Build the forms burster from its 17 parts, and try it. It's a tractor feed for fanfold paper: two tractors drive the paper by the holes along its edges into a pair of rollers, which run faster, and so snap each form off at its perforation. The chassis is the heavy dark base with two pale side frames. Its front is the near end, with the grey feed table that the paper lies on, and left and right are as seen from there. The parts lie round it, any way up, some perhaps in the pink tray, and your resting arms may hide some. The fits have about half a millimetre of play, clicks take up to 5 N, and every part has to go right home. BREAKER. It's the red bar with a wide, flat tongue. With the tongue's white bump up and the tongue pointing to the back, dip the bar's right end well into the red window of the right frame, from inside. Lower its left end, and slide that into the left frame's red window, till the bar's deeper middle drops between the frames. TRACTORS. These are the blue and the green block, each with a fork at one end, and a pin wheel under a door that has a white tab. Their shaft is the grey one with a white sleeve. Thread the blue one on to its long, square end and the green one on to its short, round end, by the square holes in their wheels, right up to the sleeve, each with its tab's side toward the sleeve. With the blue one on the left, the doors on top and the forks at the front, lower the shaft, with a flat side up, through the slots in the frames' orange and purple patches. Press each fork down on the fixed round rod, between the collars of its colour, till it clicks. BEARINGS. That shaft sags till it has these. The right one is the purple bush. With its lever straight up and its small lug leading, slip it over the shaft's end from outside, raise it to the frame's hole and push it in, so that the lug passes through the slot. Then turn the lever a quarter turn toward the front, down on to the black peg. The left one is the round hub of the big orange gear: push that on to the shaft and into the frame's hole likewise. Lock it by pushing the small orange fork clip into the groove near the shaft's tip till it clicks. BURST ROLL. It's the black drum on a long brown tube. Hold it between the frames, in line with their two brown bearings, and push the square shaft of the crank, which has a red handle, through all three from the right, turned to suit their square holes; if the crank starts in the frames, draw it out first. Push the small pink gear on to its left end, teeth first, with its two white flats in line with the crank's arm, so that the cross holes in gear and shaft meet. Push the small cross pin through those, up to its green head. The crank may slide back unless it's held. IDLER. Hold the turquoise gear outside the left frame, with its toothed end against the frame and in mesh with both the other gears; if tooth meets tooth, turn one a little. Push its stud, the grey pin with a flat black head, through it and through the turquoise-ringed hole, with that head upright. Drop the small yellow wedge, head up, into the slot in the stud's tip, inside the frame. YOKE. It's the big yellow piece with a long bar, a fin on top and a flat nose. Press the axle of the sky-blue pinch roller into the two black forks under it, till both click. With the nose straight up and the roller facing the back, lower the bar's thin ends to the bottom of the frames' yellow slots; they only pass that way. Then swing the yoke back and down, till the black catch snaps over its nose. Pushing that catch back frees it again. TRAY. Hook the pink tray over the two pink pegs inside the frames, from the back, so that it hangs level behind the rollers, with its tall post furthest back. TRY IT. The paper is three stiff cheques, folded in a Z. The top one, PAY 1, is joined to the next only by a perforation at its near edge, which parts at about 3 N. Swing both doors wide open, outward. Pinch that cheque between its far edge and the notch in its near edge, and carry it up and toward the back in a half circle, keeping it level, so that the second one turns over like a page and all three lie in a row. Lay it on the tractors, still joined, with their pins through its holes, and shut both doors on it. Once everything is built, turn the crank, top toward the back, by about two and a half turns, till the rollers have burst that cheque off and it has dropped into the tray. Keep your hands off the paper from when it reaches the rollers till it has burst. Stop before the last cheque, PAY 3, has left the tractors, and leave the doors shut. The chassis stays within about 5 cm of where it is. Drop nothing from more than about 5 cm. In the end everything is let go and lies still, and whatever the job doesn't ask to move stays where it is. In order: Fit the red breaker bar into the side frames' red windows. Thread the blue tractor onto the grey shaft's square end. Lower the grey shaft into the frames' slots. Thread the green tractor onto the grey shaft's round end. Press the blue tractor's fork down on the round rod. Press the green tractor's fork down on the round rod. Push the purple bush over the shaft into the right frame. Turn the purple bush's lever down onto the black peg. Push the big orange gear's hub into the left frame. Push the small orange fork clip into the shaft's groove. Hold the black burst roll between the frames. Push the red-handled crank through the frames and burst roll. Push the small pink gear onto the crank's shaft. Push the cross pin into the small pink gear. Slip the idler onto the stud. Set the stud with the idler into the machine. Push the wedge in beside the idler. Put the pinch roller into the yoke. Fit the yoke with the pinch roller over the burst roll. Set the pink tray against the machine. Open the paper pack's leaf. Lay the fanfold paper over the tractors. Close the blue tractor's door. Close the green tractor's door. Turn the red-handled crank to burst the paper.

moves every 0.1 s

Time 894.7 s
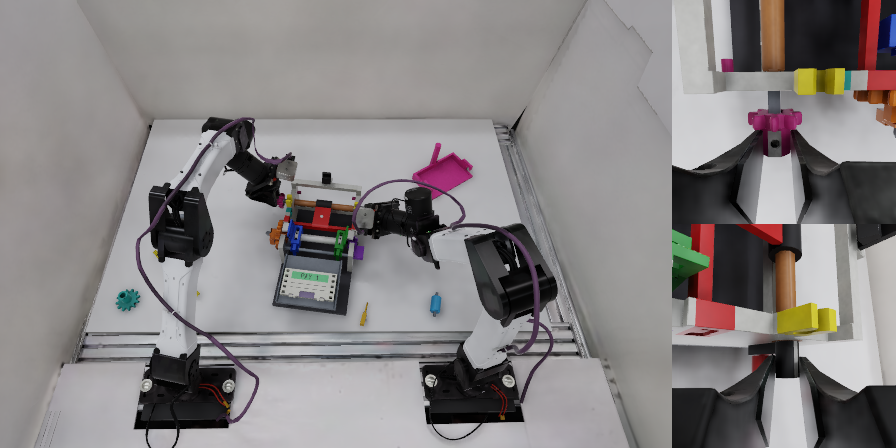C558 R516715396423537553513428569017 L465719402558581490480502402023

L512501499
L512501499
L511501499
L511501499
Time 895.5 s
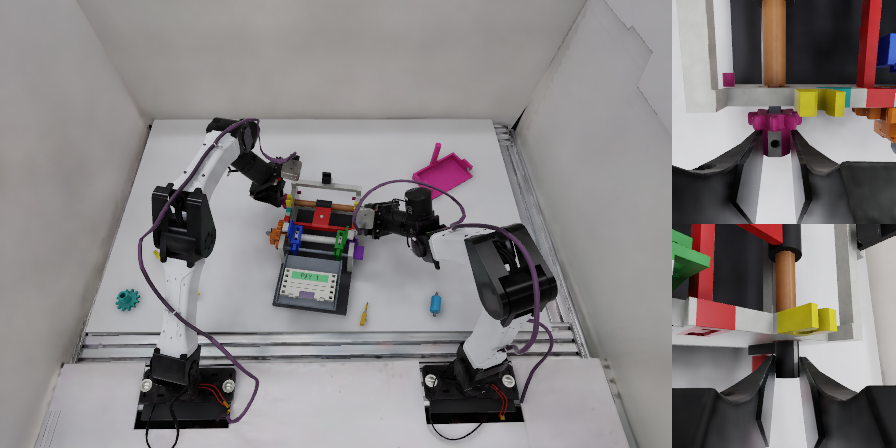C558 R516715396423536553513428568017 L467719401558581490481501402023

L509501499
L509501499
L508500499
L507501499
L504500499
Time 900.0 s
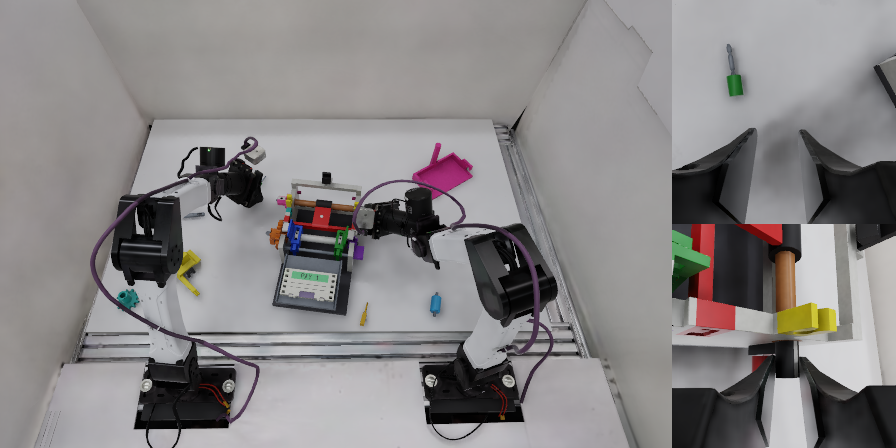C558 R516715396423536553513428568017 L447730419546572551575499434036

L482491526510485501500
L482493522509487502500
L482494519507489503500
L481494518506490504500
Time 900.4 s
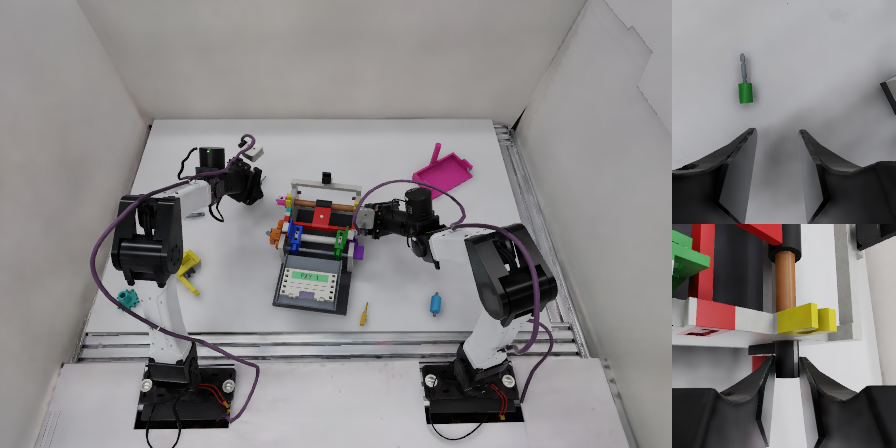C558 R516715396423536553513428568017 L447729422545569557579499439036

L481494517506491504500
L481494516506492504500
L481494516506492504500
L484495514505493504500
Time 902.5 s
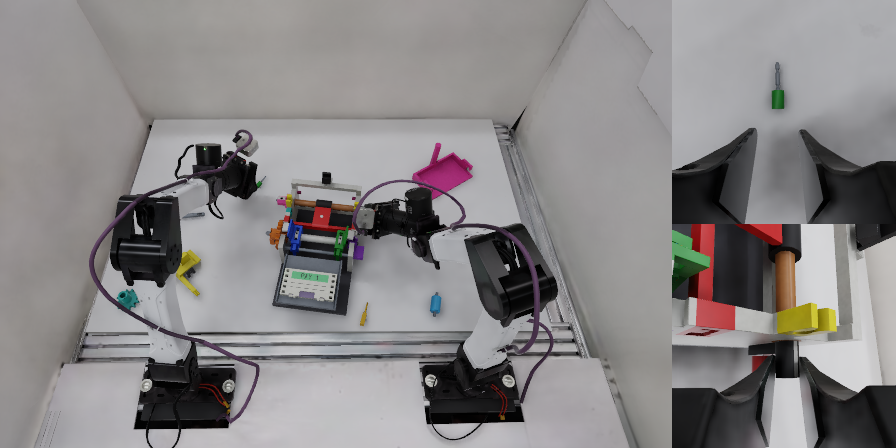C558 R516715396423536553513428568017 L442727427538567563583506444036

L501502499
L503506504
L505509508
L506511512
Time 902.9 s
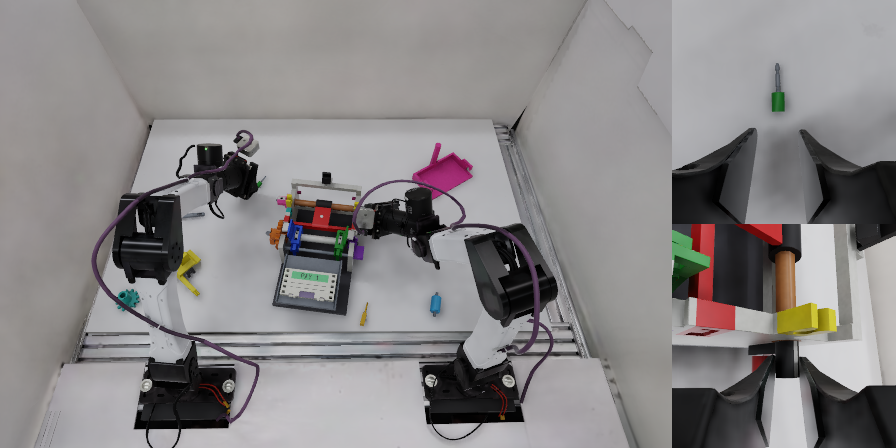C558 R516715396423536553513428568017 L442730428538568562583505444036

L505511512
L505505510
L506502510
L507499510
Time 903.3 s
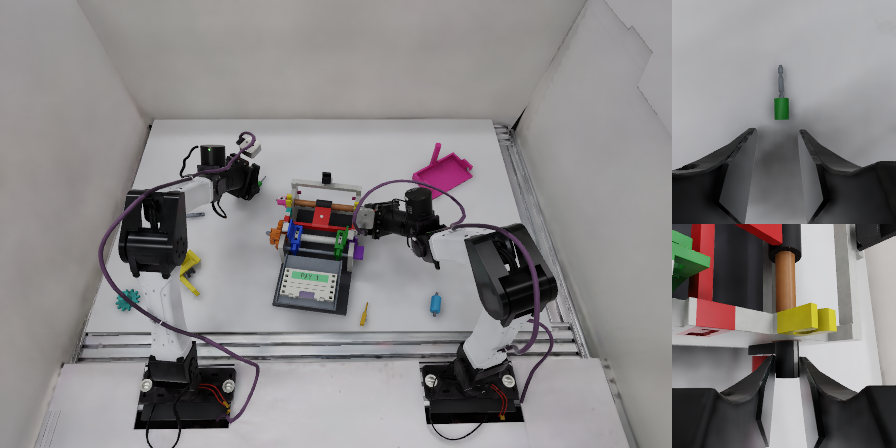C558 R516715396423536553513428568017 L442733429538569561583504444036

L508500511503499499500
L508502510
L508502510503499499500
L507501511503499499500
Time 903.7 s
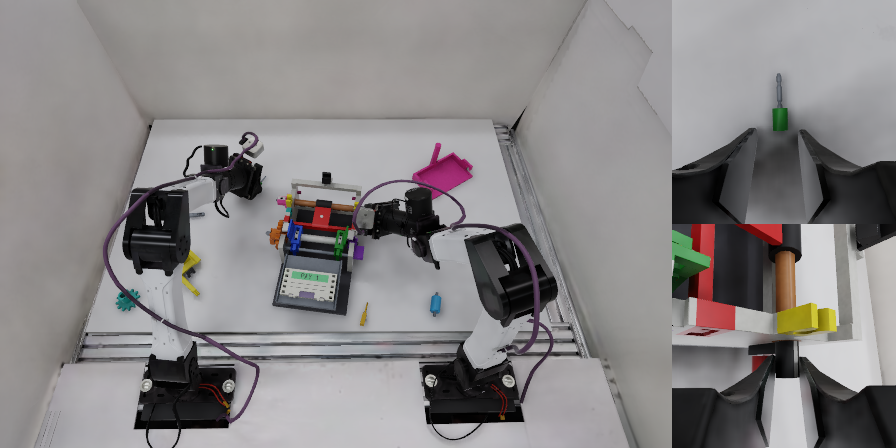C558 R516715396423536553513428568017 L444735431539569561582504443036

L506499510503498499500
L505499507
L505499504
L504499504
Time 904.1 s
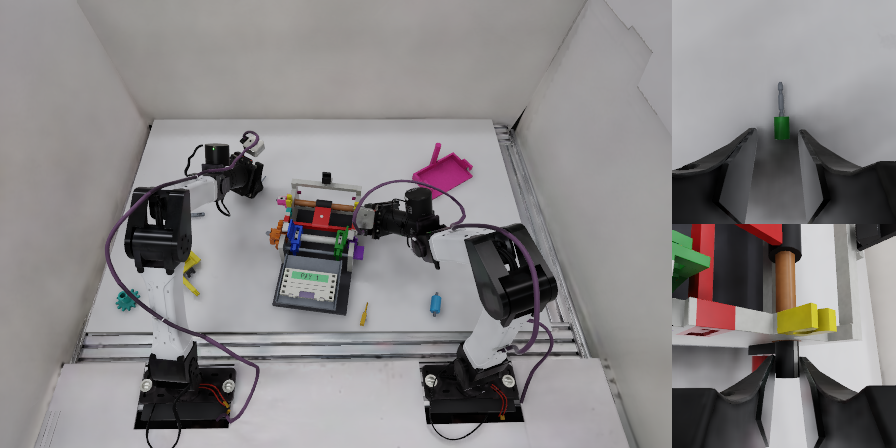C558 R516715396423536553513428568017 L444735433539568562582504443036

L504499504
L504499504
L503499503
L501500502
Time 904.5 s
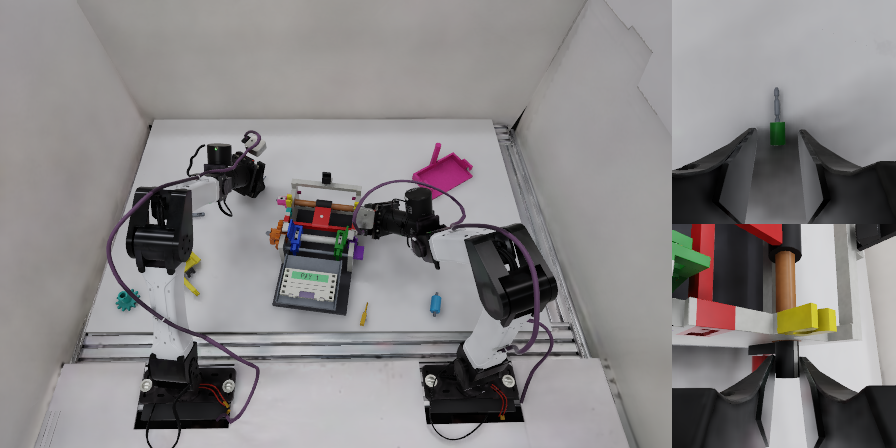C558 R516715396423536553513428568017 L445735433539568563583504444036

L499499502
L498500501
L498500500
hold
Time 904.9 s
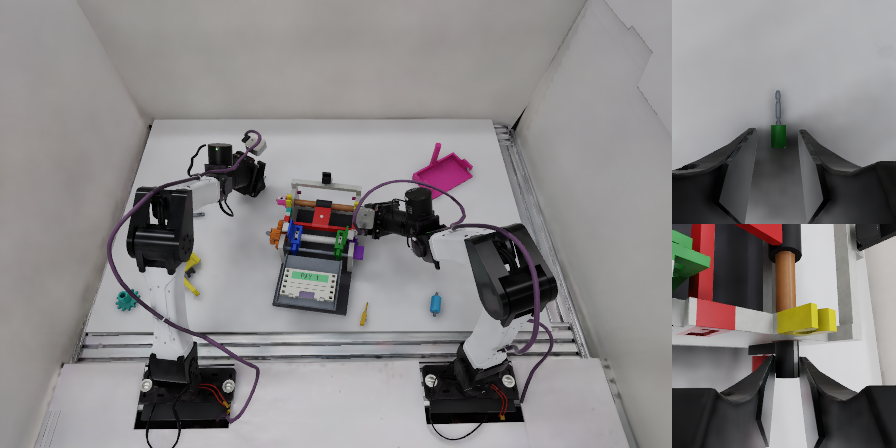C558 R516715396423536553513428568017 L445735434538567564583505445036

hold
hold
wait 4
L499501499499501500464
L499501499499501500464
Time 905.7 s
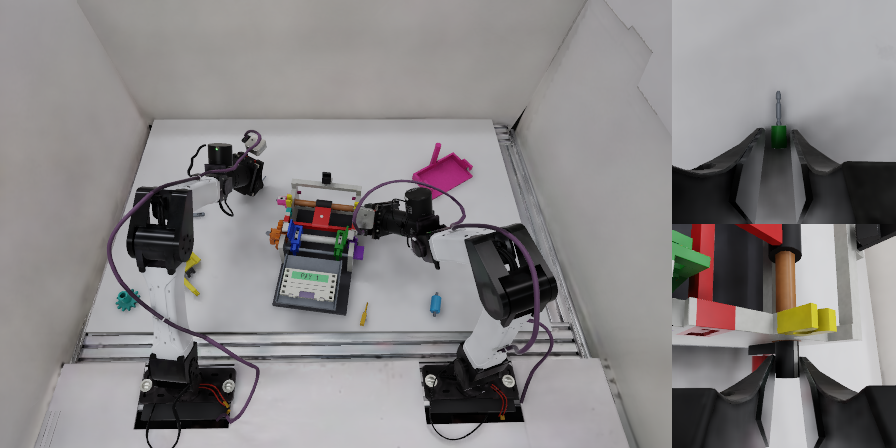C558 R516715396423536553513428568017 L445735434538567564583505445023

L499501499499501500478
L501501499499501500490
L501501499499501500490
L501500499499501500490
L501500499
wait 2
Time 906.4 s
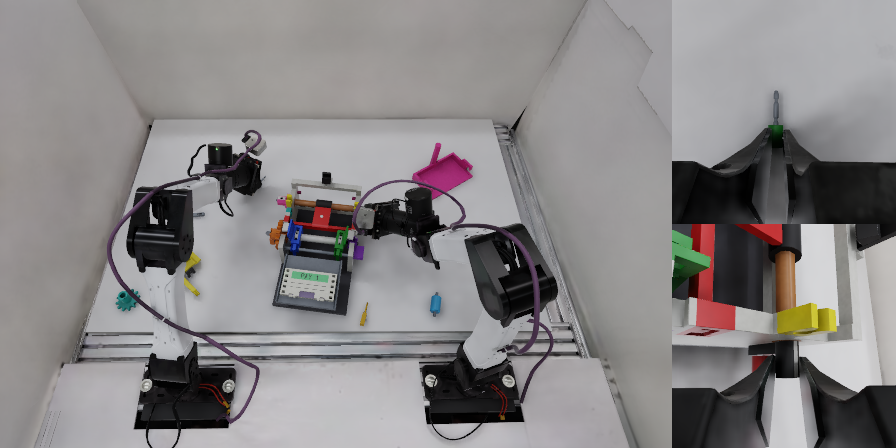C558 R516715396423536553513428568017 L445735434538567563583505445011

hold
L500492499
L500483500
L503476498496497496491
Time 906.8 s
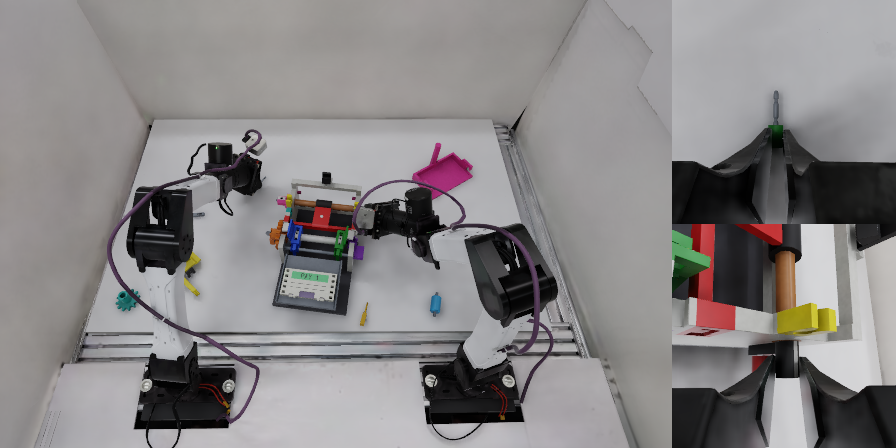C558 R516715396423536553513428568017 L446735433538568562583504444011

L506469496492495492491
L509466494489491487491
L511466491486489484491
L512469487483487482490
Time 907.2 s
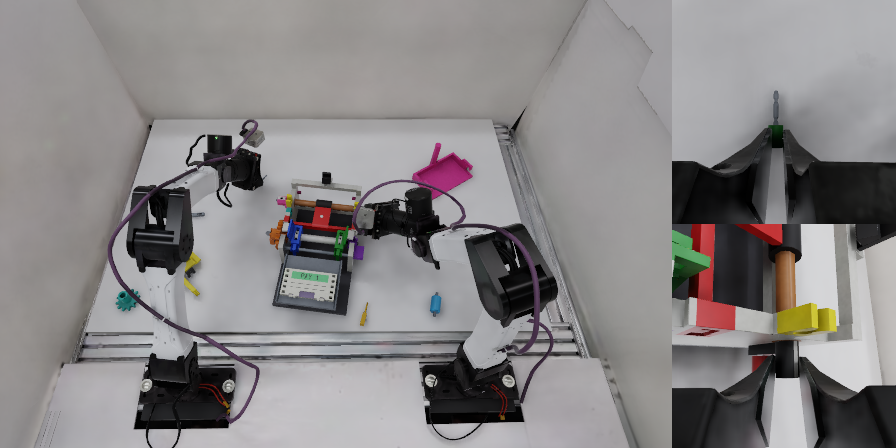C558 R516715396423536553513428568017 L448731432541573555586490450011

L513470486482486481491
L513470485481485481491
L513472484480484482491
L513473483480484482491
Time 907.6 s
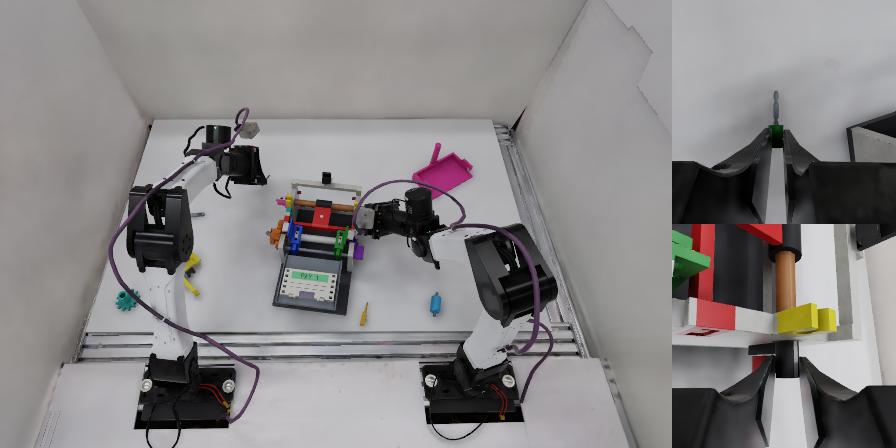C558 R516715396423536553513428568017 L451726428546576547588468465011

L513475483479484483491
L512476483479484483491
L512476483478483483491
L512478483478483484491
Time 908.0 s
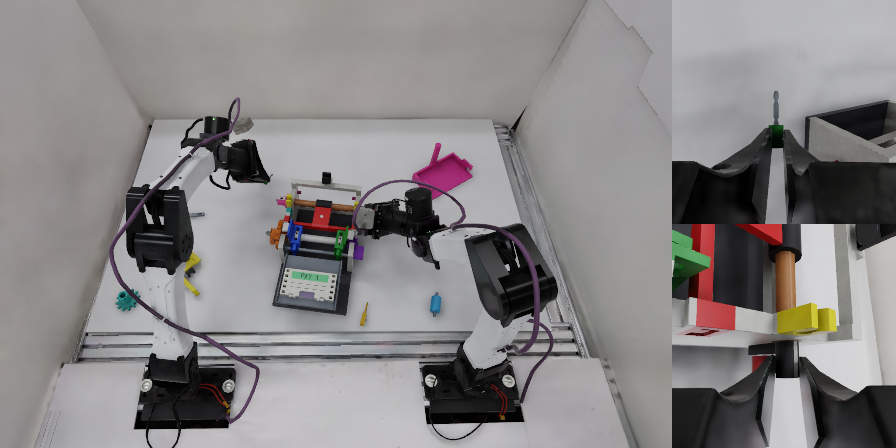C558 R516715396423536553513428568017 L454719424550577539586451485011

L511481482476483484491
L510481482476483485491
L510483482475482486491
L509485482474482486491
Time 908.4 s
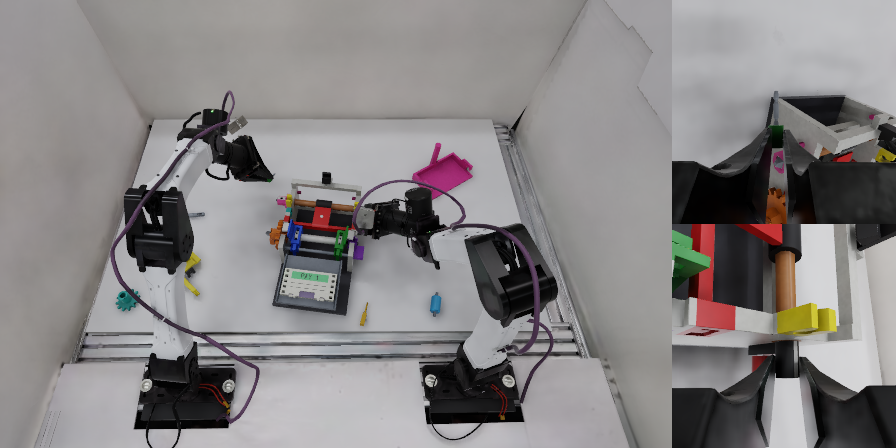C558 R516715396423536553513428568017 L457713421555577532580440508011

L508486482474482487491
L508486482474482487491
L508484482473481488491
L507483482473481488491
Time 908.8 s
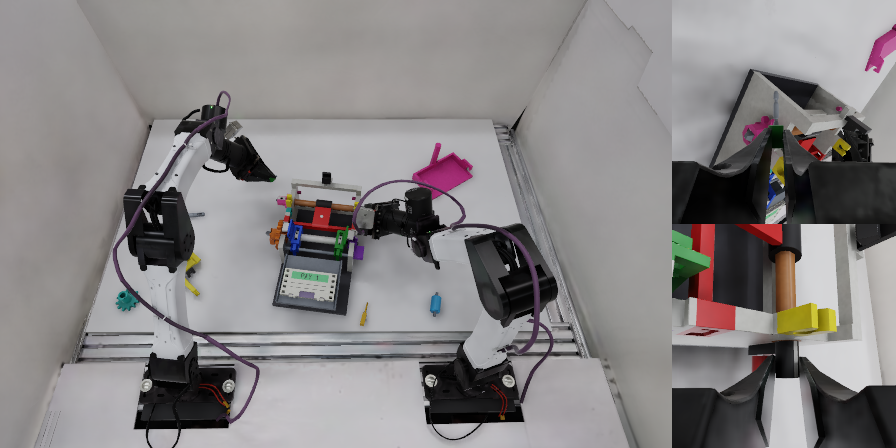C558 R516715396423536553513428568017 L460708417559577524570437533011

L507483483473481489491
L507484482473481489491
L506484483472481490491
L506484483472481490490
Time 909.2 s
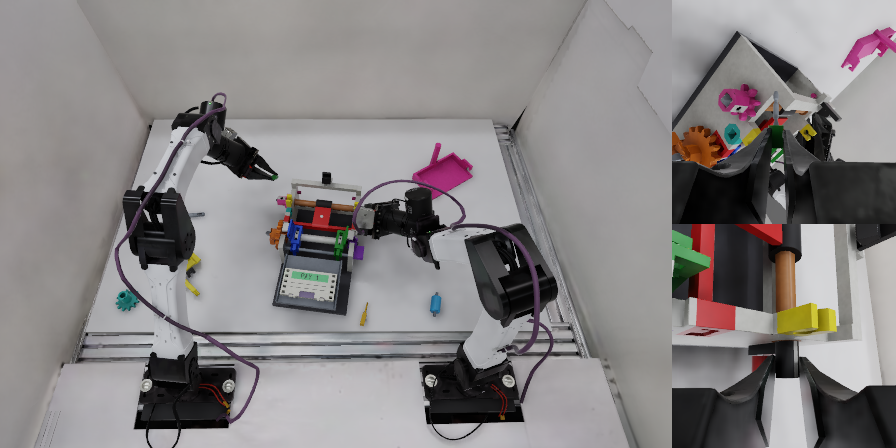C558 R516715396423536553513428568017 L462703413562576517557441557011

L506483484472481491490
L505484483471481491490
L505484483471481492490
L504485483471481492490
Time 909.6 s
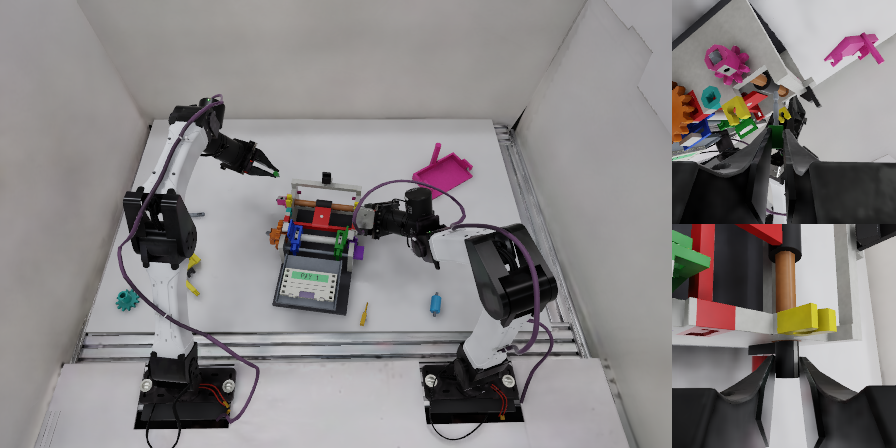C558 R516715396423536553513428568017 L463698410565575510543452576011

L504486483471481493490
L504487484470481494490
L503489485470481494490
L502504486471484497490
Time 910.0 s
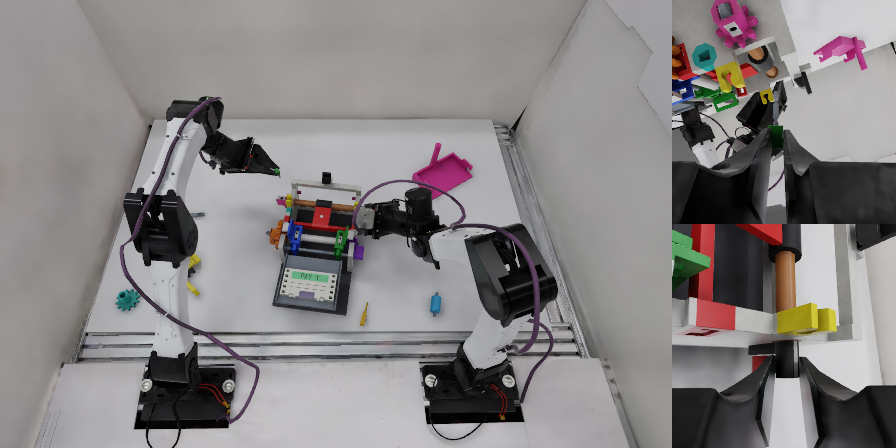C558 R516715396423536553513428568017 L464694407568573504528469591011

L501516487473487499490
L500519491479491500490
L500520493483494501490
L500516494487496501490
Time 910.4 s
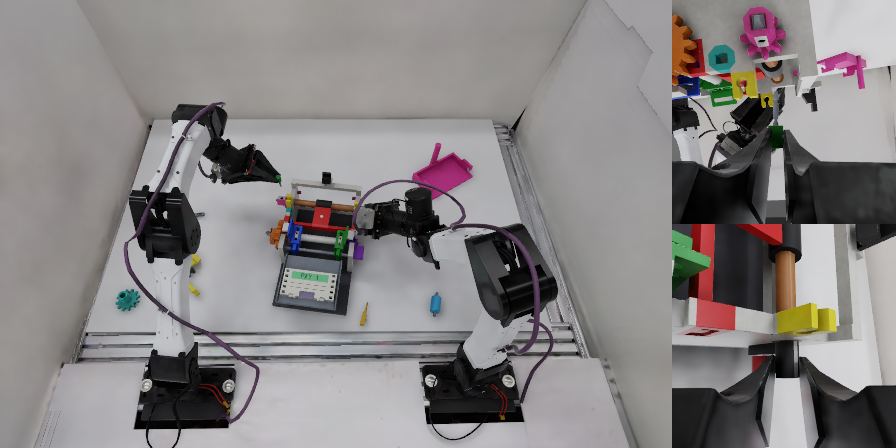C558 R516715396423536553513428568017 L464700405568574496521485597011

L500514494489497501490
L500513495490497502490
L500508495492498501490
L500508495494498501490
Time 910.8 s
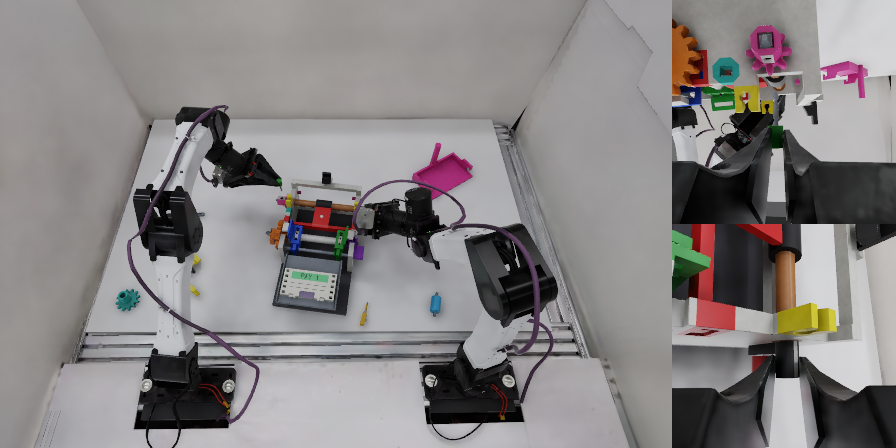C558 R516715396423536553513428568017 L464703405567574494521490597011

L499508495495498501490
L499510494495498501490
L499513495495498501490
L499511495496498501490
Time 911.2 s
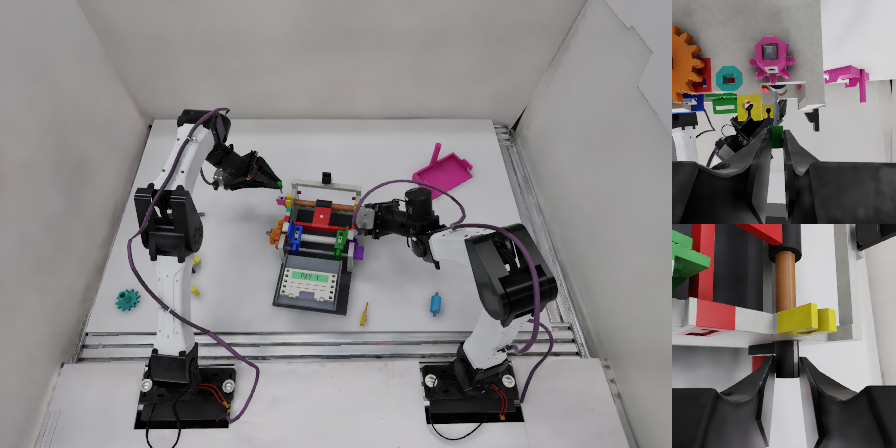C558 R516715396423536553513428568017 L464706404567574492521492598011

L499506496497498501490
L499504496497498501490
L499501496497498501490
L499501496497498501490
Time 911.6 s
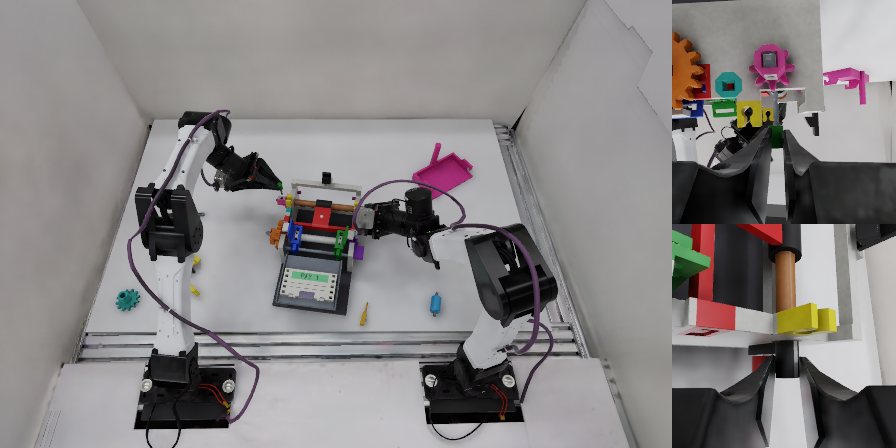C558 R516715396423536553513428568017 L464707404567574492520492598011

L499501496497498501490
L499500496497498501490
L499498497
L499496498
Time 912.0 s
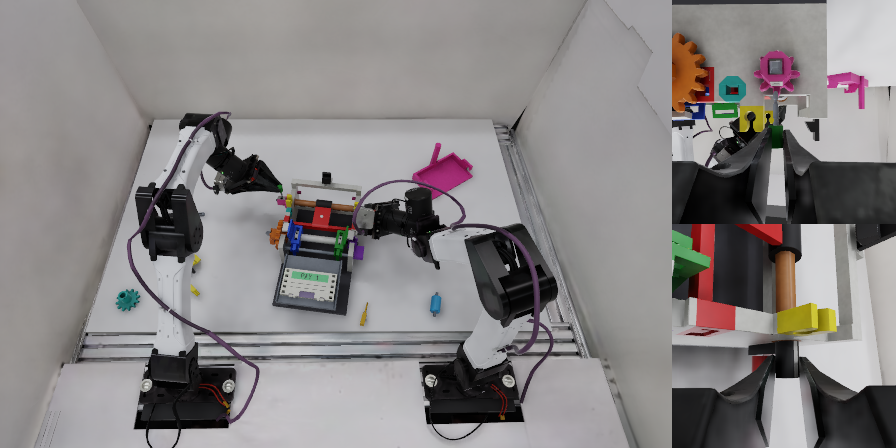C558 R516715396423536553513428568017 L464708403567574491519495598011

L499495499
L499495499
L499494499
L500494499
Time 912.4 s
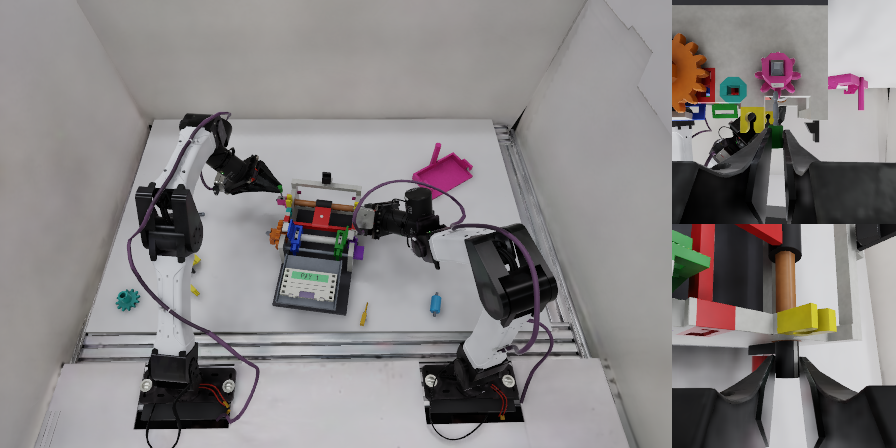C558 R516715396423536553513428568017 L464708403567574490518496598011

L500495499
L500496499
hold
hold
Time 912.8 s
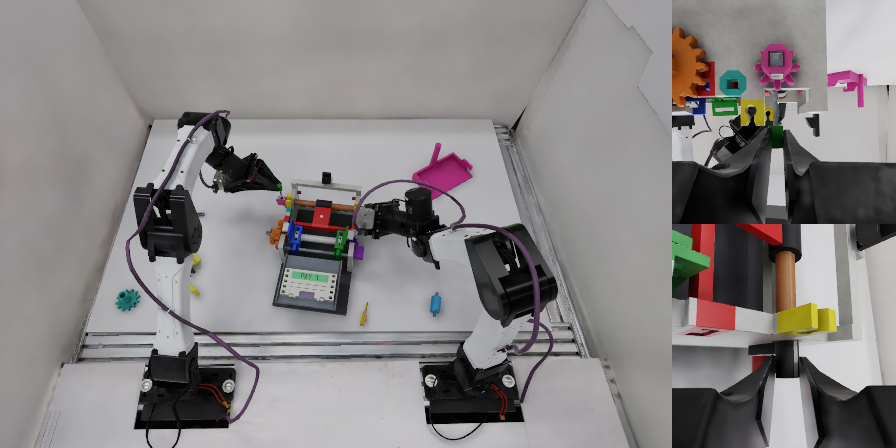C558 R516715396423536553513428568017 L464707403567574492518495598011

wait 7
L500503500
L500505501500501501490
L500506501
L499508501501501502490
L499509502
L499510502
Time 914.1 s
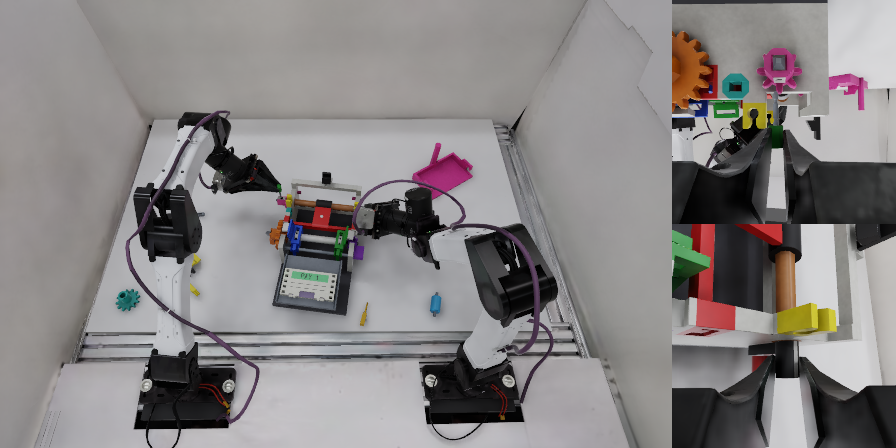C558 R516715396423536553513428568017 L464707403566575491519495598011

L500509503
L500507503
L500506504
L501506504
L501506504
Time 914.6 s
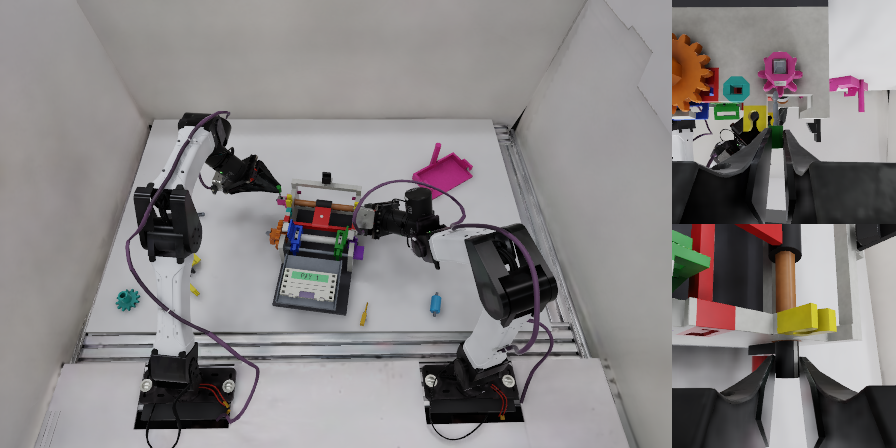C558 R516715396423536553513428568017 L463708403565575491519495598011

L501506503
L500506502
L500505501
L500503500
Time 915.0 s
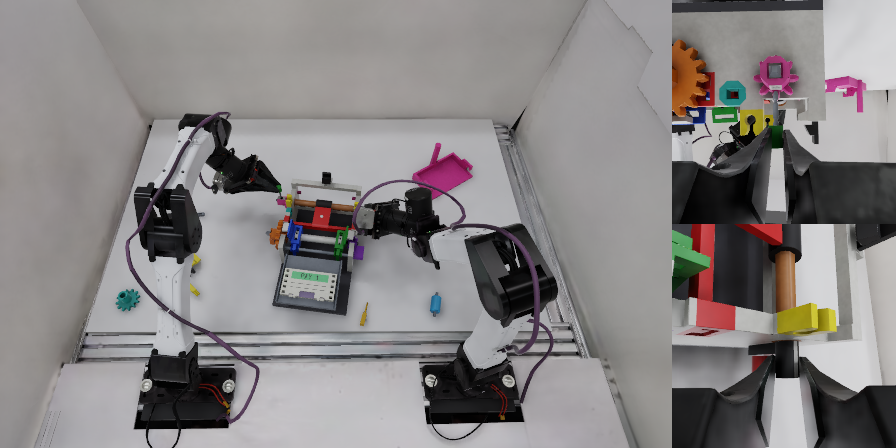C558 R516715396423536553513428568017 L463709404565575492519494598011

L500503500
L500502499
L500502499
L500502499
L500502499
L500502500
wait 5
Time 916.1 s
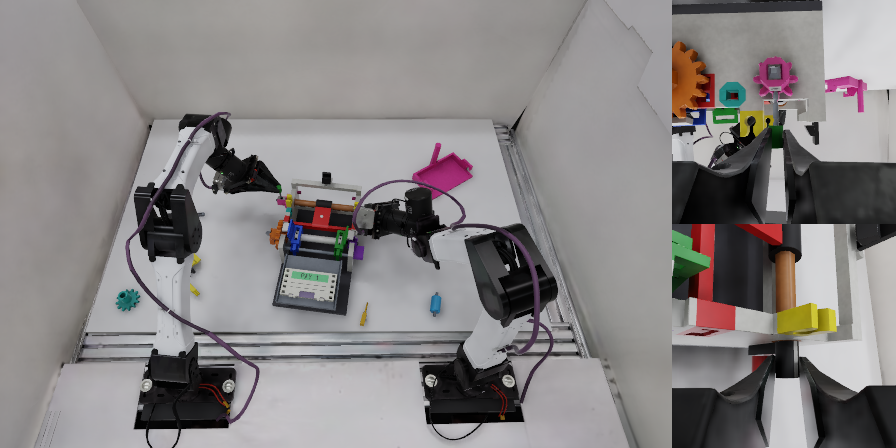C558 R516715396423536553513428568017 L463709404565575492519494598011

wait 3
L500498500
L500498500
L501498499
L501499499
L501500499
L501502499
L501503499
L501505499
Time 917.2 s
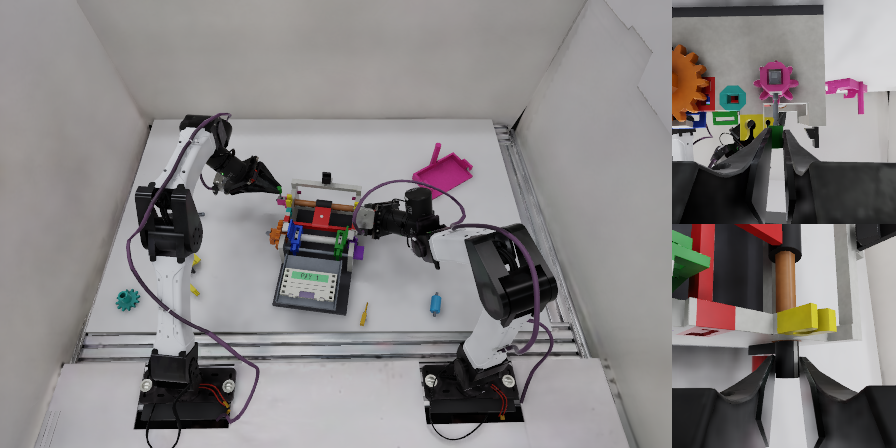C558 R516715396423536553513428568017 L463710404565575491519495598011

L502506499
L502506500
L502506500
L501507500
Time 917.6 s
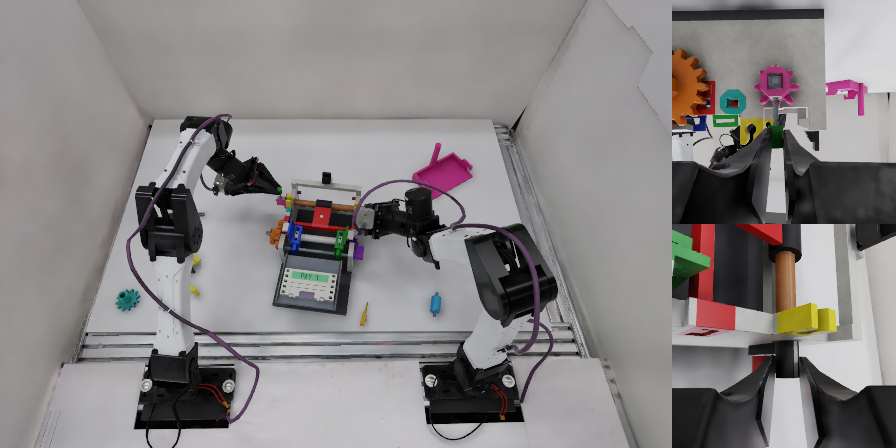C558 R516715396423536553513428568017 L463711404565575491519495598011

L502507499
L502507500
L502505500
L501504499
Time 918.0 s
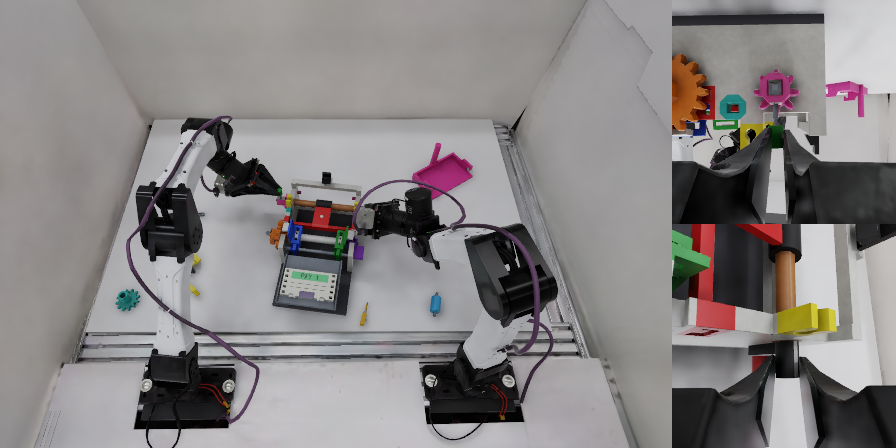C558 R516715396423536553513428568017 L463712404565575491519495598011

L501504499
L501504499
L501502499
L501502499
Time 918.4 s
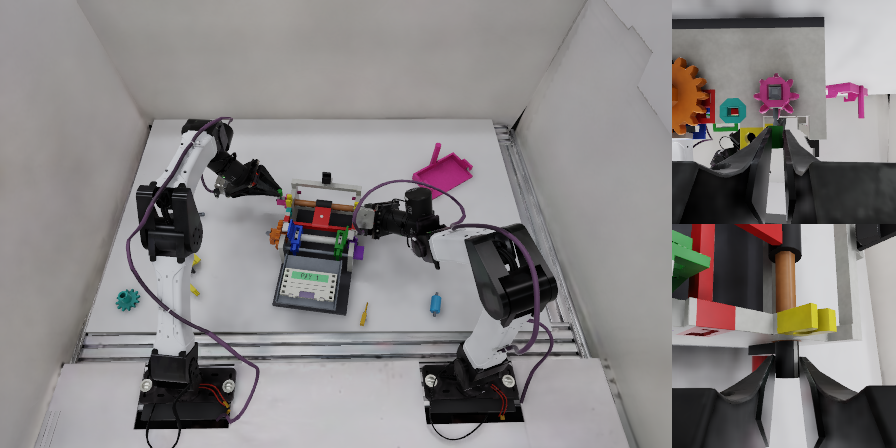C558 R516715396423536553513428568017 L463713404565575491519495598011

hold
hold
L501496500
L501495499
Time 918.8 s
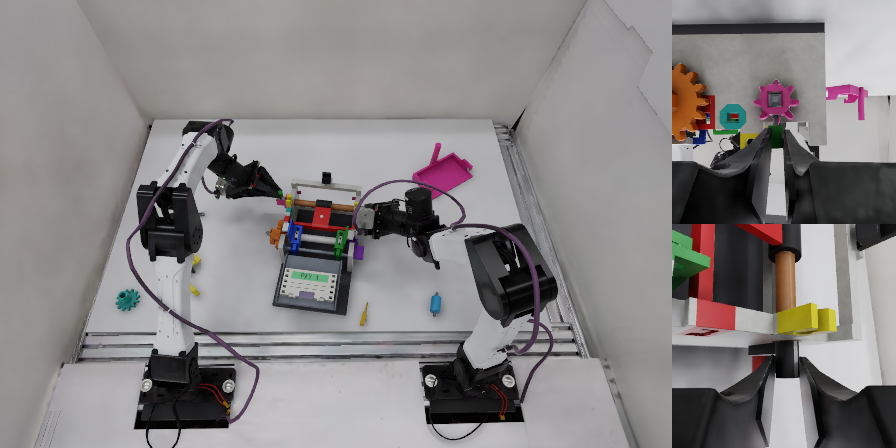C558 R516715396423536553513428568017 L464714404565575491519495598011

L501495499
L501495499
L501496499
L501496499
L501496500
L501496500
L501496500
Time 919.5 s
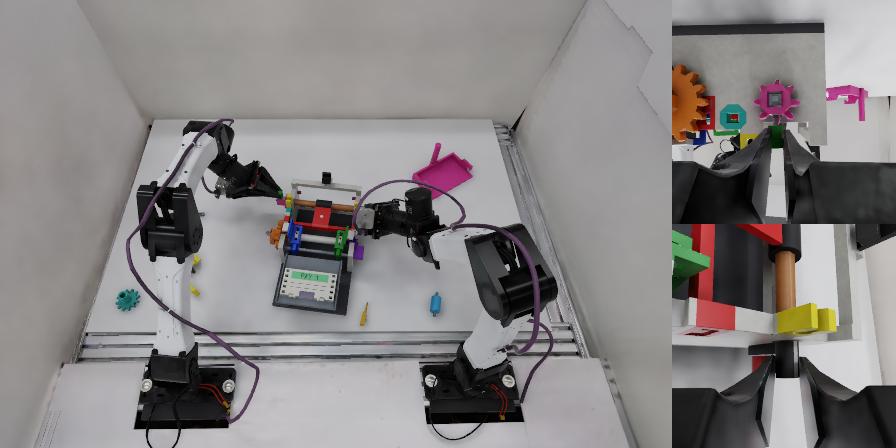C558 R516715396423536553513428568017 L464714404565576492519494598011

L501496500
L501496500
L500496500
L500496500
L500496500
L500497500
L500497500
L500497500
L500498500500500500490
L500500500
L501501500
L501503500
L501504500
L501505500
L500507500500500501490
L500508500
L500509500
L499511500500500502490
L499512499
L498513499500500503490
L498514499499500503490
L497516499499500504490
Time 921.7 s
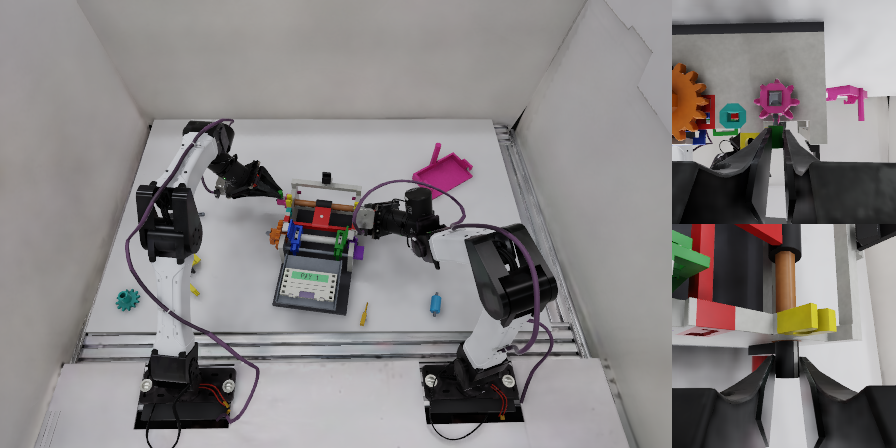C558 R516715396423536553513428568017 L464714404564576492519494598011

L497517499498500504490
L496518499498500504490
L496518499498500504490
L497518499498500504490
L496518499498500504490
L496518499498500504490
L496517499498500504490
L497517499498500503490
L497515499498500503490
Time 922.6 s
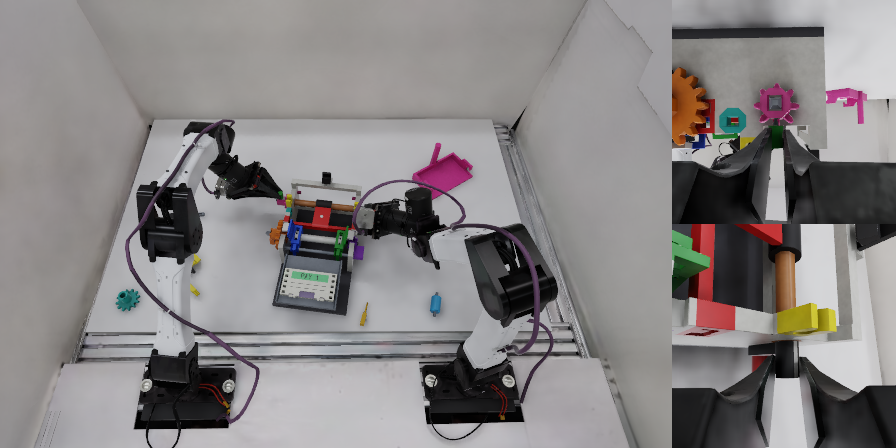C558 R516715396423536553513428568017 L464715404564577492519494598011

L497513499
L498510499
L498508499
L498506499
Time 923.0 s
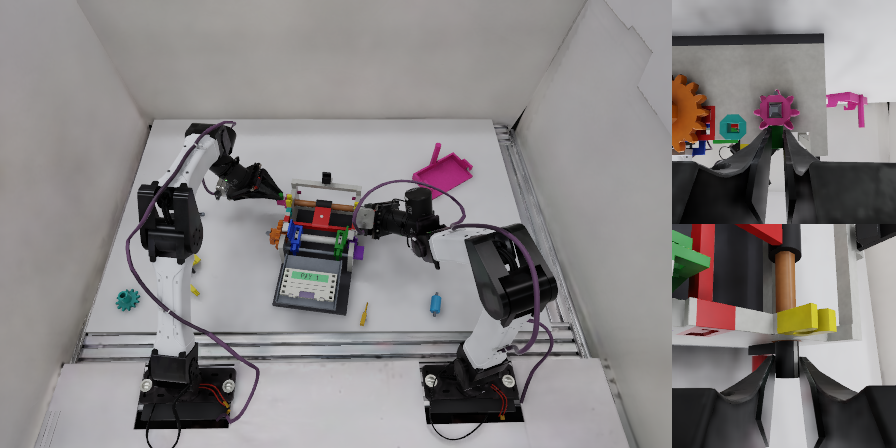C558 R516715396423536553513428568017 L464717404563577492519494598011

L498506499
L498506499
L498506499
L498506499
L498506499
L498506499
L498506499
L499502499499500500490
L501498500500500500490
R500500500500500500514 L501498500500500500514
R500500500500500500514 L501498500500500500513
R500500500500500500513 L500498500500500500512
R501505498 L503492502
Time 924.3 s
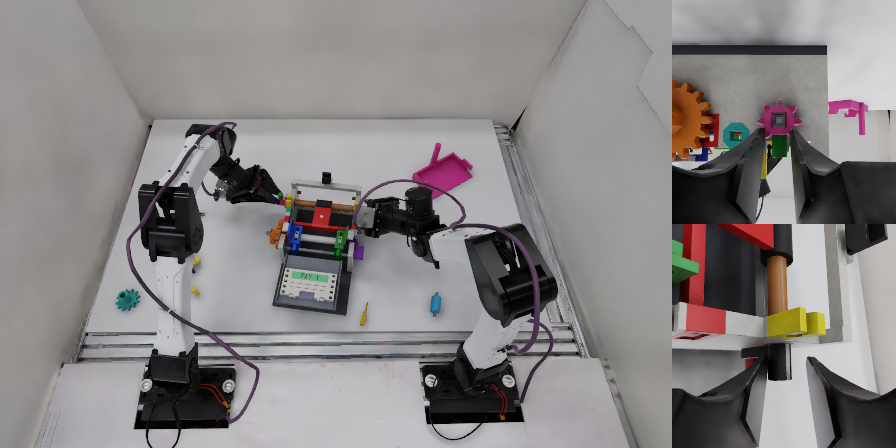C558 R516713396423534553513427567030 L462718403561579491519497598023

R501506497 L503492502
R501506497 L503492502
R501506497 L503492502
R501505497 L503492502
R501505497 L503492502
R507503494 L499487502
R512500491 L494481503
R517498487 L491476503
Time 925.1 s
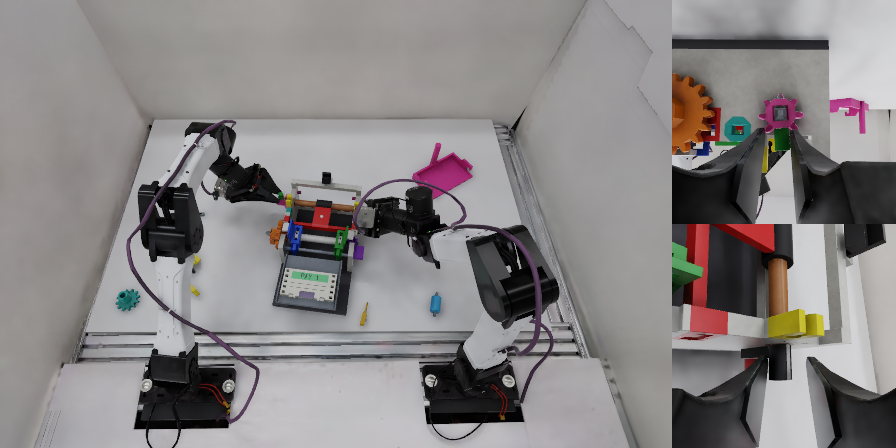C558 R516713396422534553513427567030 L462717403561579490519497598023

R521498485 L489475503
R526497484499500499500 L482477501503501499500
R530502482498501498500 L477479499503503500500
R519504478500496498540 L468486495508508502525
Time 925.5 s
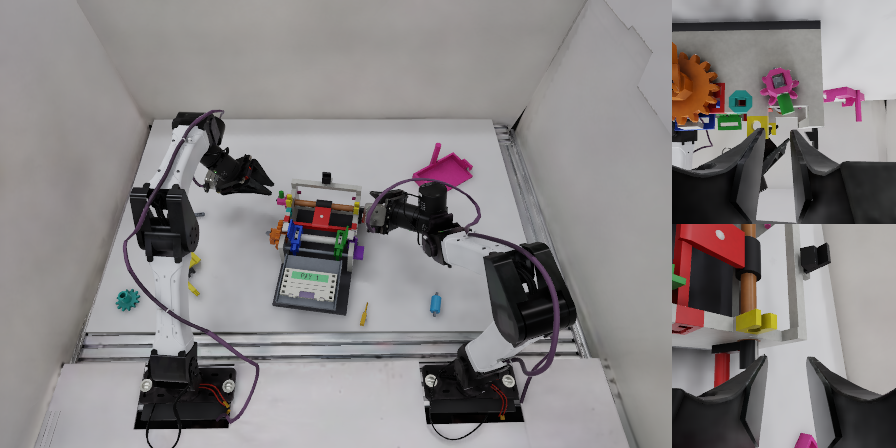C558 R519700393419526553514421560036 L457709404561579493520494598026

R506503474502492498540 L460491491513513504525
R502511478499493498540 L467498491511513504518
R498507479501492499518 L464497487514515506500
R494503479504491500513 L463492485517518507500
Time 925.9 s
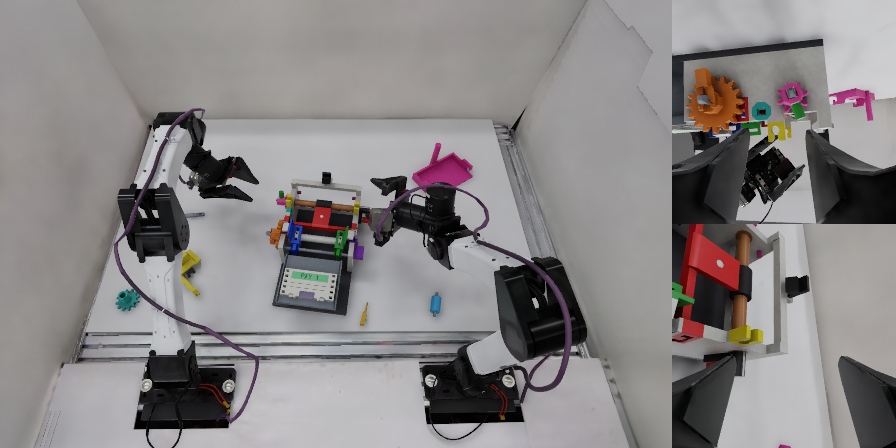C558 R517693389414519548512417554082 L448710403559580493527489596048

R496507481502493499500 L470491487516515507500
R495501480505492500500 L467489487519517508500
R492498478507490500500 L461489487521518509500
R494505482504492499500 L467491490519516508500
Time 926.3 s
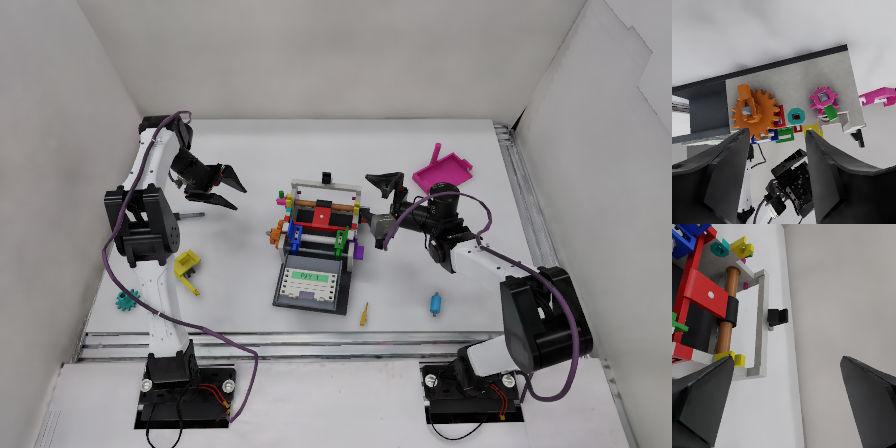C558 R513684384408509539509410543085 L438710396554584492543481589048

R493503480506492499500 L462493490519517509500
R493501478507491500500 L460495488520519510500
R496506482504493499500 L467496490517516509500
R495503480506492500500 L464496488518518510500
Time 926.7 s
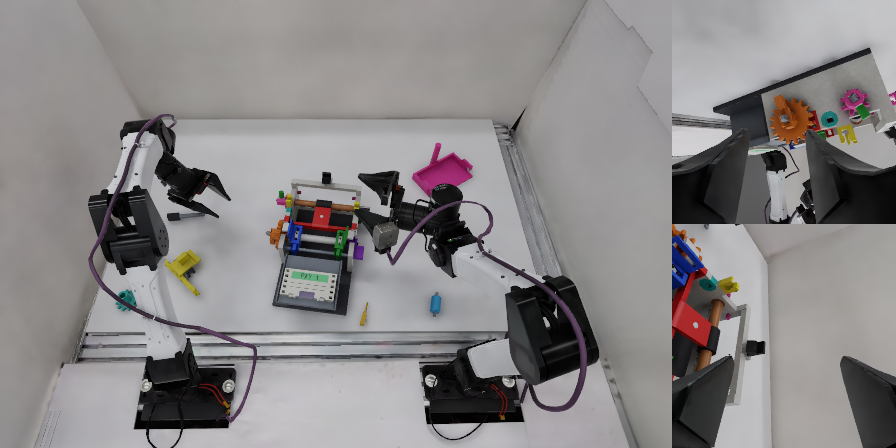C558 R509675378404501529508405531085 L429711392549587493555475580048

R495502479507492500500 L460496487519519511500
R496507483504494499500 L466496488517517510500
R496505480505493499500 L462496486517518511500
R496504479506493499500 L460497486517520512500
